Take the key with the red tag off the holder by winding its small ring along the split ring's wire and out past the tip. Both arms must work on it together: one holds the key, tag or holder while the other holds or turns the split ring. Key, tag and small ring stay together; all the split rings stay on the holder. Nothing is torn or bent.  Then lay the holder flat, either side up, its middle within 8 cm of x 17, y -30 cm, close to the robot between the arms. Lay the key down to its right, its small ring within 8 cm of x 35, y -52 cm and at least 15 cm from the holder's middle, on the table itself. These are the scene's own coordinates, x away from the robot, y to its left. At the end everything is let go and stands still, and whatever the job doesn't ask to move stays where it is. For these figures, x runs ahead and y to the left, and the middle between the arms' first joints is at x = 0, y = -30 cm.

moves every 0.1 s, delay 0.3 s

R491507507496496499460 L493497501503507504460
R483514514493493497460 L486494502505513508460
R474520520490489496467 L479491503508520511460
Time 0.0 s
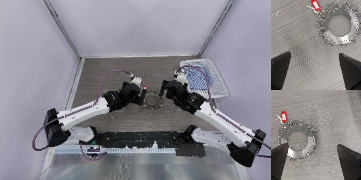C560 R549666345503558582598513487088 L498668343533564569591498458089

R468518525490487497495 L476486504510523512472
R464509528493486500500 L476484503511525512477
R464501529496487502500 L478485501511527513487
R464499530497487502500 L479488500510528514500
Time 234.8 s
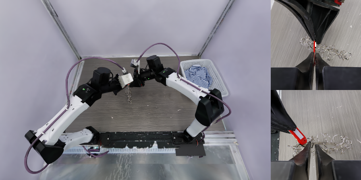C560 R487657349407536500511528595009 L488645345569552551539532414003

L500503500
L500502500
L500502500
hold
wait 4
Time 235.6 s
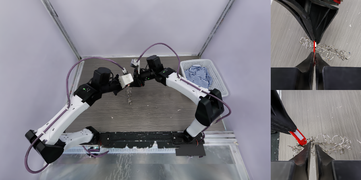C560 R486657349407536500511528595009 L488646345569553550539531413003

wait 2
R503502498
R505503497
R505503497
R505502497
R503498499
R502496500
R502497500
R502496500
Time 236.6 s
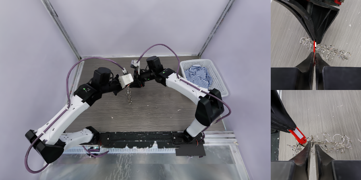C560 R487658349407536499510529595009 L488646345568553550539531413003

R502496500
R502496500
R502496500
R502496500
R502497500
R501497500
R501497500
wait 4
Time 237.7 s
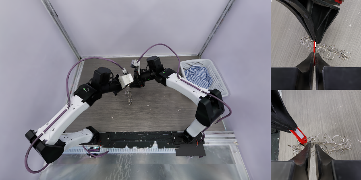C560 R487658349407536499510528595009 L488646345568553550539531413003

hold
hold
hold
hold
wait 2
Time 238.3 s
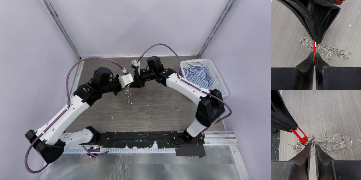C560 R487658349407536499510528595009 L488646345568553550539531413003

R499499501501500500495
R499499501501500500495
R500500501501500500495
hold
hold
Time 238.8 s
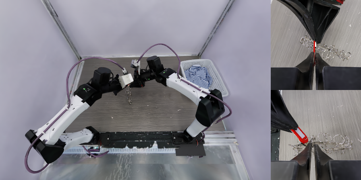C560 R487658349407536499510528595005 L488646345569553550539531413003

hold
R500501500500500500505
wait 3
R500501500495501503500 L498499501498500503497
R500501500490502507500 L496498502495500505497
R500501499485503510500 L495497503492500507497
R500505498481503511500 L494500502490500509497
R500508497478502511500 L493503501487498509497
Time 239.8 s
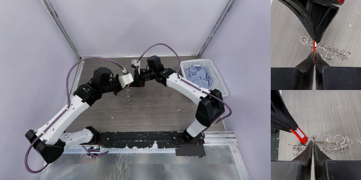C560 R487657349406535500510528595003 L488646345568553550539531414004

R500508497476502512500 L492503499485496508497
R500509497474501512500 L491503499483494508497
R500510497473500513500 L489504499481492508497
R499512497473499512500 L488506498479488507497
